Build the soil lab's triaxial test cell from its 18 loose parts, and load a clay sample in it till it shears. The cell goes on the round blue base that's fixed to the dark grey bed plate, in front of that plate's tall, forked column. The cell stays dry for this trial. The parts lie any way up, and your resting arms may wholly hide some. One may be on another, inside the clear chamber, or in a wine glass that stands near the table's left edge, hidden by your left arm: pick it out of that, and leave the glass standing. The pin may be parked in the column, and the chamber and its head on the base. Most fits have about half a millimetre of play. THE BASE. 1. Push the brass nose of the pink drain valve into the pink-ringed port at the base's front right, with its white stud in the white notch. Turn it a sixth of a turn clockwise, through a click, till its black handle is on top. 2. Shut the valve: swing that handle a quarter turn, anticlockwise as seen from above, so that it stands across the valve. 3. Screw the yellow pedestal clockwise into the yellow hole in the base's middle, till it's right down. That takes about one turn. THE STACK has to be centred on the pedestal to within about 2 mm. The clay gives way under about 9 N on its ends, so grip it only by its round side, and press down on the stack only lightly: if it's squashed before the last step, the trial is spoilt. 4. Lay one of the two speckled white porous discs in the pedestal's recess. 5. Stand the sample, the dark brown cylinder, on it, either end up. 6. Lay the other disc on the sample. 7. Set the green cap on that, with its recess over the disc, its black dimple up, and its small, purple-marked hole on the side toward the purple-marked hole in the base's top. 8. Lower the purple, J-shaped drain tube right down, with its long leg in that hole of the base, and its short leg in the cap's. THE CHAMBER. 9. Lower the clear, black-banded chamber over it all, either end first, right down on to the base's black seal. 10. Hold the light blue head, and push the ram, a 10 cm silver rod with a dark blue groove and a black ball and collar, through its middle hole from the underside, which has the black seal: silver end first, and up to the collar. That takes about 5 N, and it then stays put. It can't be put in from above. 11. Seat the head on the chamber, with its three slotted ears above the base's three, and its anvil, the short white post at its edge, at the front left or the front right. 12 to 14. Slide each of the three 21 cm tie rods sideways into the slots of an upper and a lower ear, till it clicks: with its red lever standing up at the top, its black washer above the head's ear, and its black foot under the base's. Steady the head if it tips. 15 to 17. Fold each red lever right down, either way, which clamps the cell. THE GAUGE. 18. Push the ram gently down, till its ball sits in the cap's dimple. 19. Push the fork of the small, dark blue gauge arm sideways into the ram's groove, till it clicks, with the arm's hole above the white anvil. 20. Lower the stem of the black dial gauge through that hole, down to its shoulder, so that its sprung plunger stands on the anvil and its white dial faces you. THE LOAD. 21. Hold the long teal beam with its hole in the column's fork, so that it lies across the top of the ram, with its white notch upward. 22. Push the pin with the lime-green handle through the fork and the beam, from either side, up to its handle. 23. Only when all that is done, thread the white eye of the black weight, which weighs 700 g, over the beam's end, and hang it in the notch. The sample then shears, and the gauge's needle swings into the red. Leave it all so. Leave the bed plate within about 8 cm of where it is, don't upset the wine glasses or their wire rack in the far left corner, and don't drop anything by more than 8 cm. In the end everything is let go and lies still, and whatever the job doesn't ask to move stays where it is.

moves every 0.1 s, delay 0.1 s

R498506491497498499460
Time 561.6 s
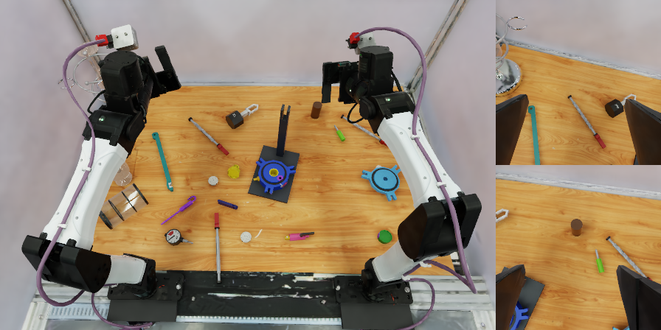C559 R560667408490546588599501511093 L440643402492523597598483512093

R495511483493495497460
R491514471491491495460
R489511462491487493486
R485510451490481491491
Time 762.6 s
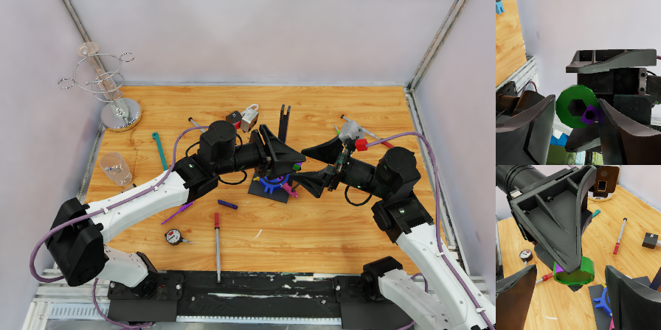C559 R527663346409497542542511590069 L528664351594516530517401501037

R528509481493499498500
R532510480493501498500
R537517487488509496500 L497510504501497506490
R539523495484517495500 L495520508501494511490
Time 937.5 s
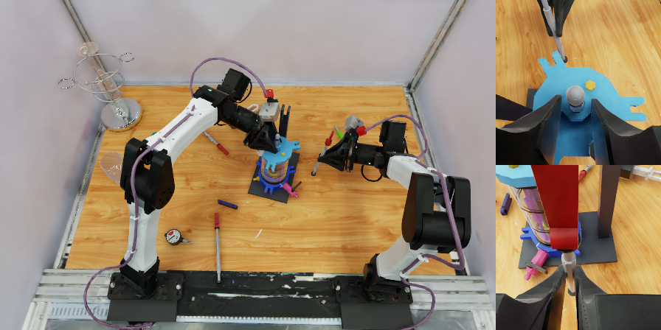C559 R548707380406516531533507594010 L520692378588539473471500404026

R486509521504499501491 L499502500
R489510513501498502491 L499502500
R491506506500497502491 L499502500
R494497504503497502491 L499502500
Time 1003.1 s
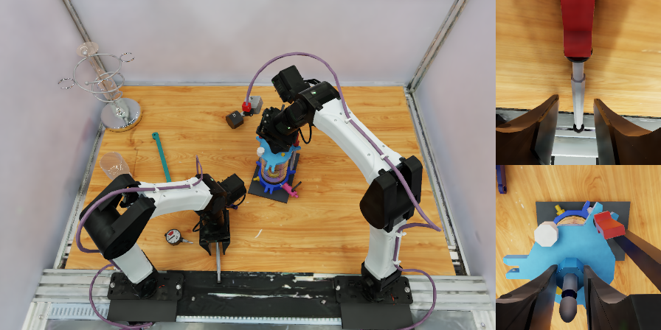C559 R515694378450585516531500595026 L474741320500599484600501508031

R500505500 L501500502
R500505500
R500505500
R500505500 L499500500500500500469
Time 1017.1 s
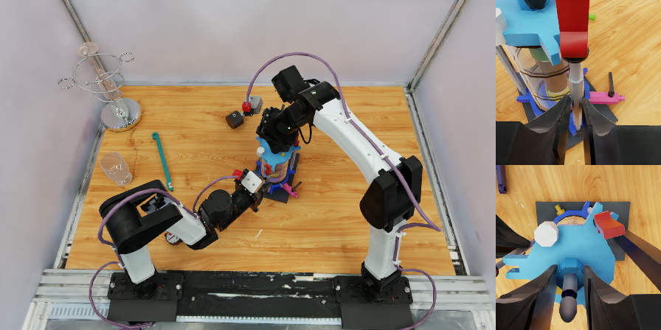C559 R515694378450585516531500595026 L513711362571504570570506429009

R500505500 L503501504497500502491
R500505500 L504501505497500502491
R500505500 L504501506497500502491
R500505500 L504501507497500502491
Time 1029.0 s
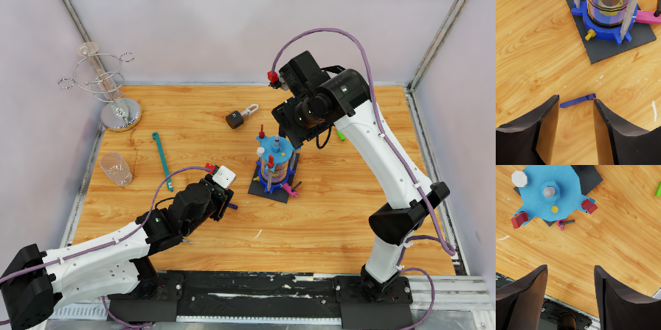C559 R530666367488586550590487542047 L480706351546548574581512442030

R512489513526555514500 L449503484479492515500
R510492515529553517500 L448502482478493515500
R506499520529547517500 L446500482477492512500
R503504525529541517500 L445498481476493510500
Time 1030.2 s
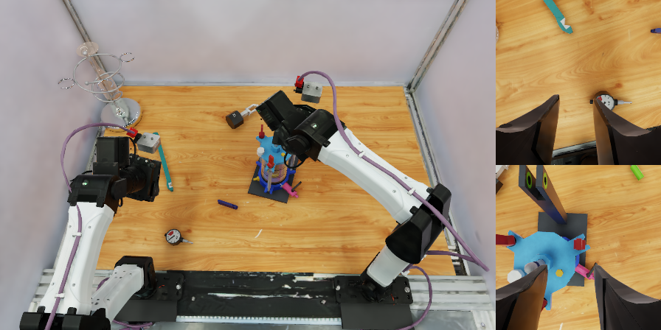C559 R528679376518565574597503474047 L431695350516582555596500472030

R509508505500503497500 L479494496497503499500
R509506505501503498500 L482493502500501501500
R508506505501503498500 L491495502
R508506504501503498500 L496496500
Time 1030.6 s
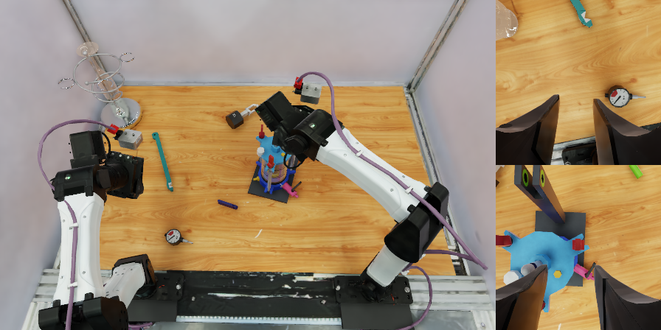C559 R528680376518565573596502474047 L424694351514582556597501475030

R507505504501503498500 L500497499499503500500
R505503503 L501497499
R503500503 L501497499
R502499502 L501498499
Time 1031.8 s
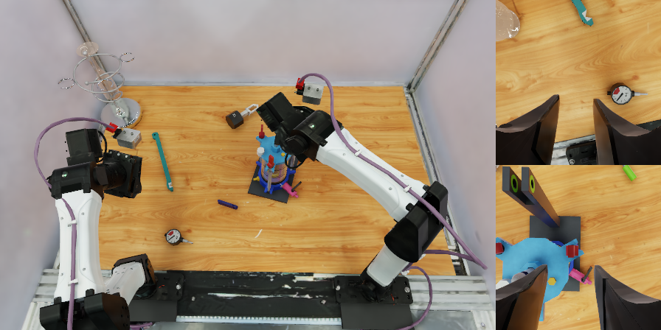C559 R530681377522564574596501471047 L424693351516582554596500472030

hold
R499503507501499501478
R497505514503499502478
R499510517503499501483
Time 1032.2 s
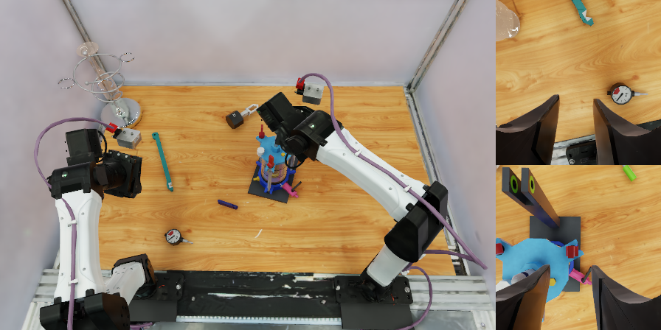C559 R531681378522564574596502470026 L424693351516582554596500472030

R499512517
R500513512501499500500
R501513508499499499500
R499508504
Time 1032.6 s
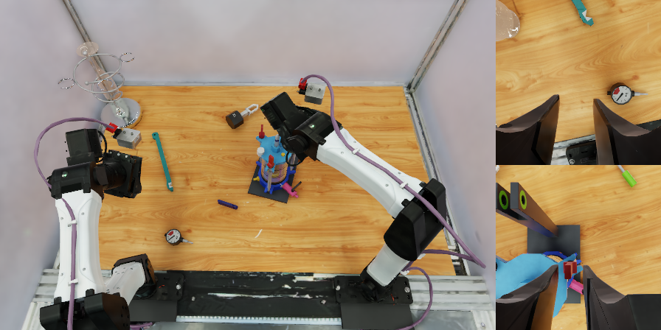C559 R532685382524563574595502469025 L424693351516582554596500472030

R498504502
R497502501
R497502500
R497502500
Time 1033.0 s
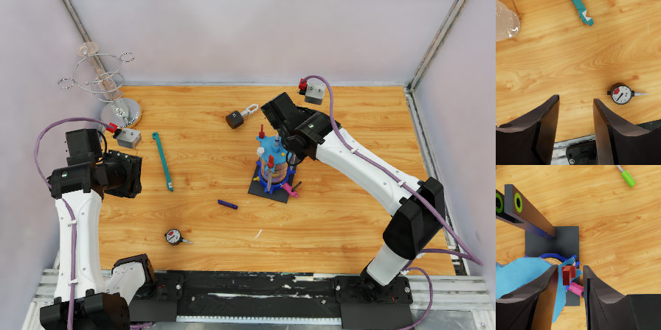C559 R533686383524563574595501468025 L424693351516582554596500472030

R497502500
R497501500
R497501500
R497501499
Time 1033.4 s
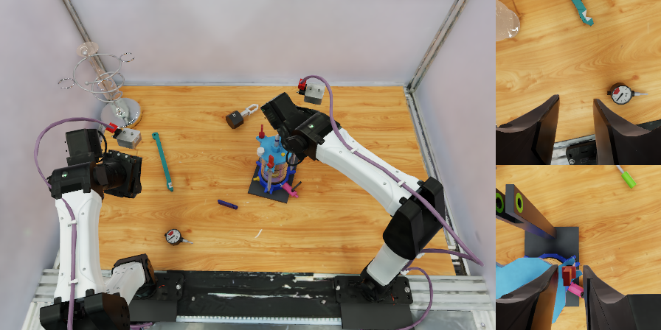C559 R533686383524562575595501469025 L424693351516582554596500472030

R497501499
R498501500
hold
hold
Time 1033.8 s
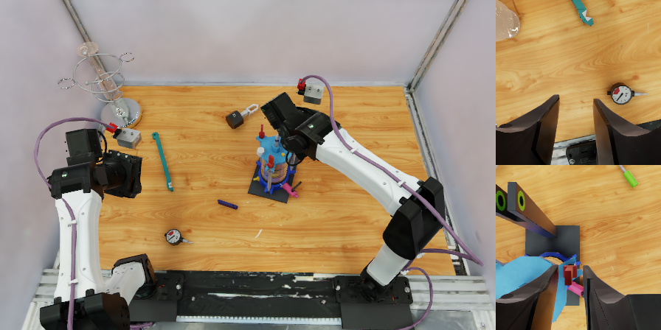C559 R532686383523563574596501470025 L424693351516582554596500472030

hold
hold
hold
R499499499501500500475
R497499499501499500475
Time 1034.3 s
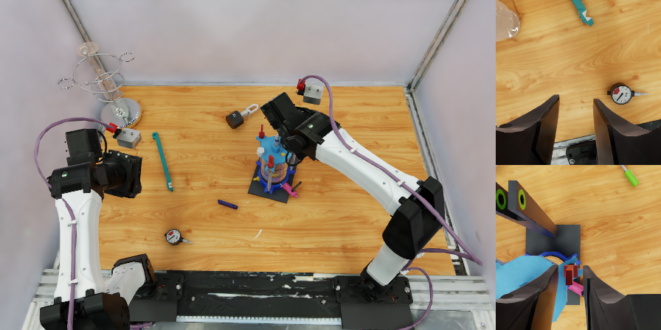C559 R532687383522563574596501471016 L424693351516582554596500472030

R498499499501499500485
R498499499
R492497501501488501500
R486495504502476502495
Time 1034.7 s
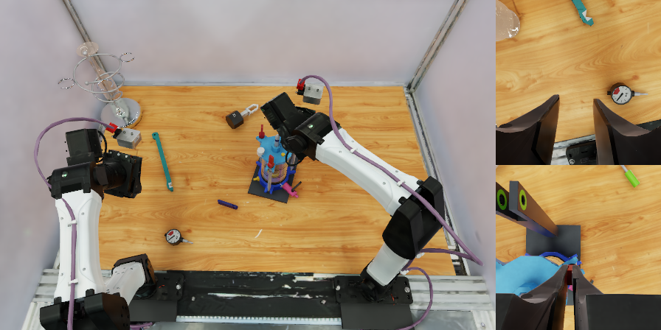C559 R532687383522563575596500472006 L424693351516582554596500472030

R485495503503472509495
R486495501503473516495
R487494500503477522495
R488493499503479526495
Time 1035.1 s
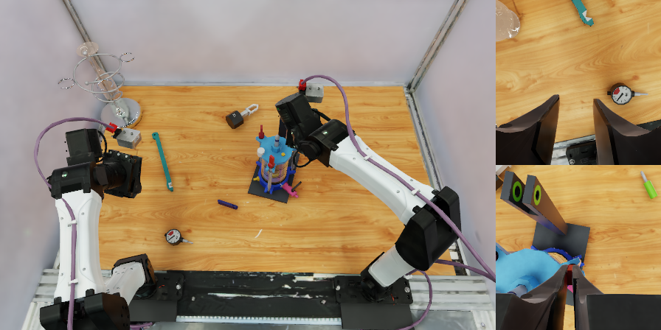C559 R532687383500563578599510493006 L424693351515582554596500472030

R489493499502482530495
R490492498502485533495
R491491498501488534495
R492491498501491535495
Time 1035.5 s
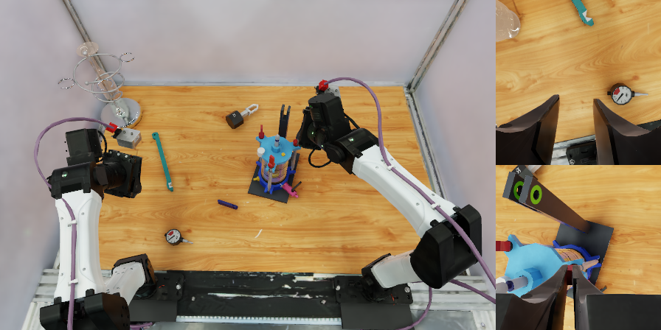C559 R534687383475559577593536503006 L424693351515582555596500472030

R493491498501493535495
R494490498501494535495
R494490498502494534495
R495490499502495533495
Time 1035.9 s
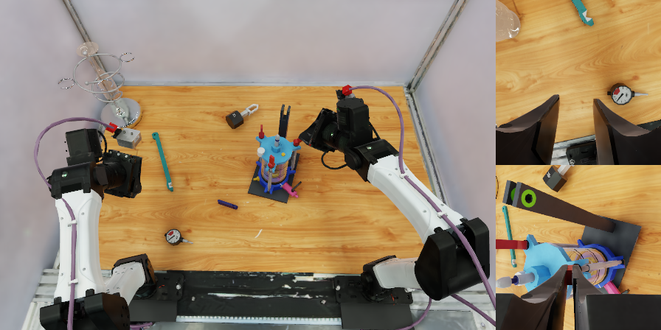C559 R536688383457550575578563503006 L424693351515582555596500472030

R495490499502495531495
R496489499502496530495
R496489499503496529495
R497489499503496528495
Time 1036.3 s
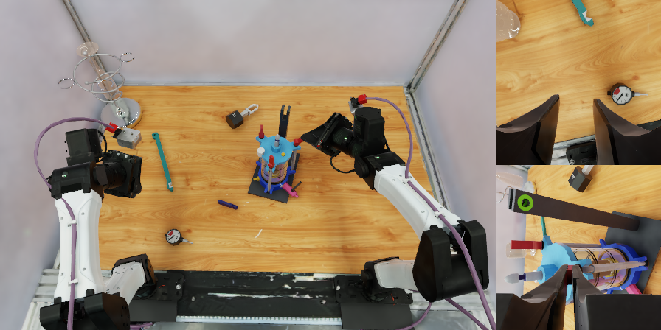C559 R537689384445537575558582502006 L424693351515582555596500472030

R498489499503497527495
R498489500503497526495
R498489499504497525495
R498489499504497524495
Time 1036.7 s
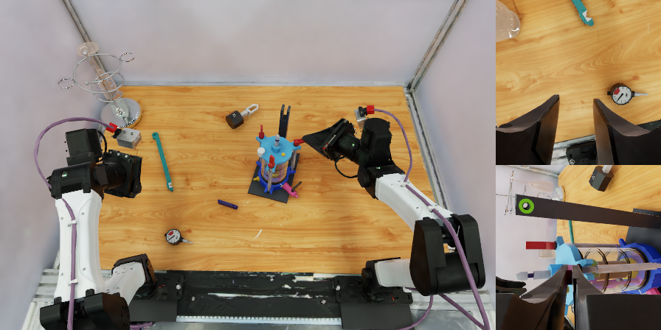C559 R538691383438524575537593501006 L424693351515582555596500472030

R499489499504497523495
R499488499504497522495
R499488499504497522495
R499488498505498521495
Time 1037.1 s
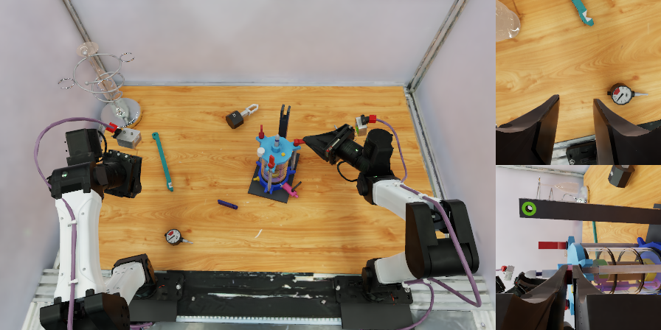C559 R539693384434512574517598500006 L424693351515582555596500472030

R499490498504498520495
R499491497504499519495
R499497497502499515495
R499503498500499511495
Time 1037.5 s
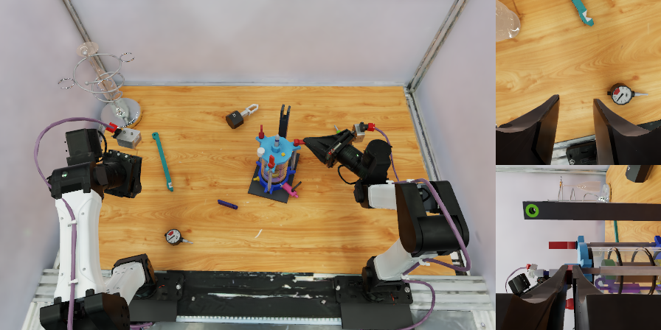C559 R539694384432500574500600499006 L424693351515582555596500472030

R499502498500499507495
R498501498499499504495
R498501497498499502495
R498501498
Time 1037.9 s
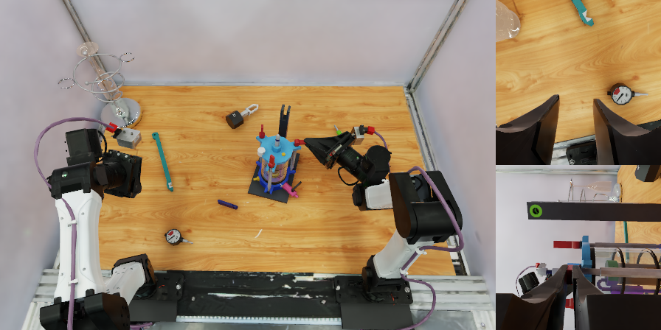C559 R539694384432496574496600501006 L424693351515582555596500472030

R497501498
R497501498
R498501498
R498501498
hold
R499501498
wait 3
R500501499499500501521
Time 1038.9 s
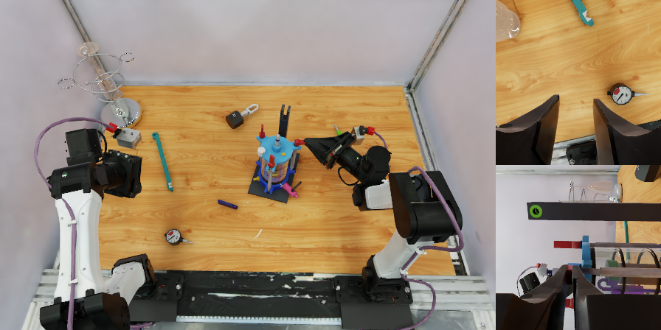C559 R539694384433496574495600500006 L424693351515582555596500472030

R500501499499500501521
R500501500500500500519
R499496502504500499500
R499493502506500498500
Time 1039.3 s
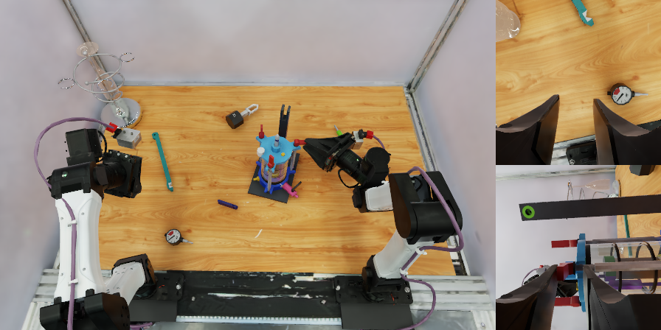C559 R540696383433499574492599494026 L424693351515582555596500472030

R499493502506500498500
R499493502506500498500
R499493502506500498500
R499493502505500499500
R500494502504500499500
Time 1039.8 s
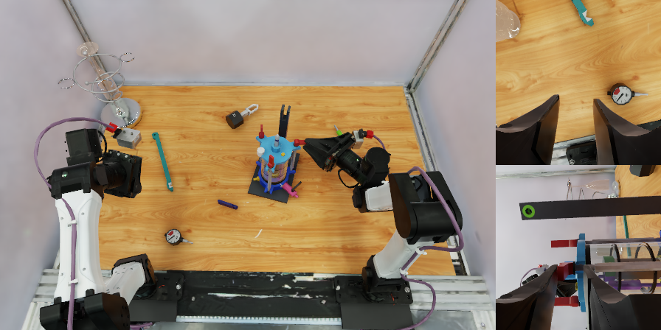C559 R539696383433498574494600496026 L424693351515582555596500472030

R500495502
R500497502
hold
hold
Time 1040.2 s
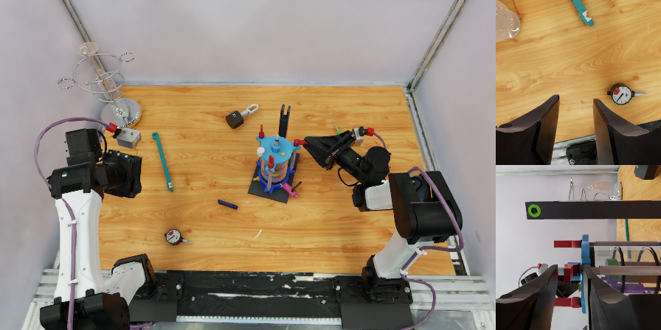C559 R539694383433497574494600499026 L424693351515582555596500472030

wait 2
R501498494502498500500
R502494488506496499500
R509496480507496497500
R514499473507496495500
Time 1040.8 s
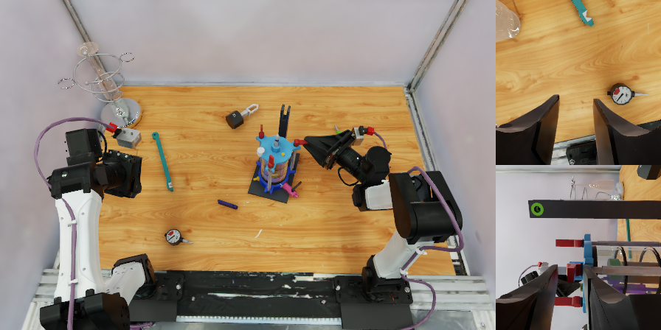C559 R539693382431494572495600503026 L424693351515582555596500472030

R520508468507499490500
R521513467509501485500
R514512471516505478500
R509512477521508473500
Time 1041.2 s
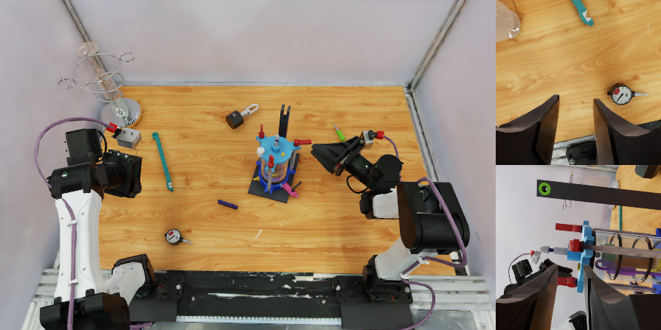C559 R545693375432494573506599514026 L424693351515582555596500472030

R502512480525509470500
R498512482527509468500
R494514484528509467500
R492514484528509466500
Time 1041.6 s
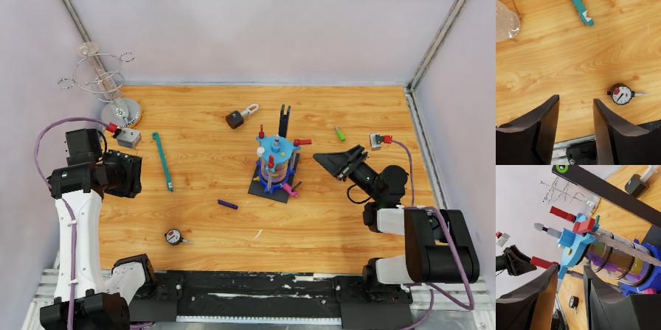C559 R543692368433490574534585541026 L424693351515582555596500472030

R492513486528510466500
R492514488527512465500
R491513490527513465500
R491515492527515465500
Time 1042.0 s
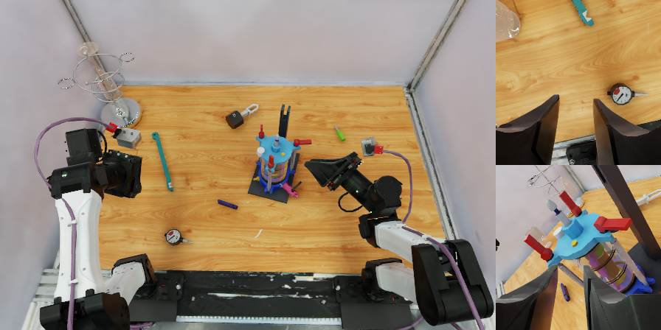C559 R537688362433484572557552564026 L424693351515582555596500472030

R489513494526516468500
R487510495526516470500
R484502497523515477500
R482494498520513484500
